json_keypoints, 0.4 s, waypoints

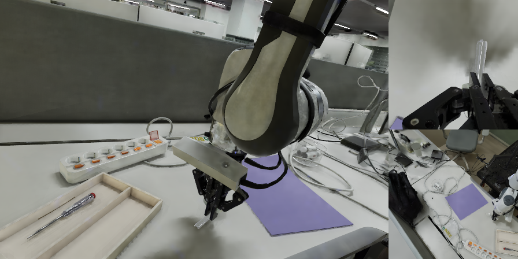R 386 52 27, 0 0 -100, 93 37 0, 11. Camera 75 327 366, 80 -49 -36, -45 -87 18
{"arm": {"points": [385.9, 52.1, 147.5, 371.5, 46.4, 27.4, 400.7, 58.1, 27.5]}}

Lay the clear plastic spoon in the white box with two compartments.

{"arm": {"points": [396.9, 114.6, 207.5, 386.5, 110.9, 87.5, 405.5, 118.5, 87.4]}}
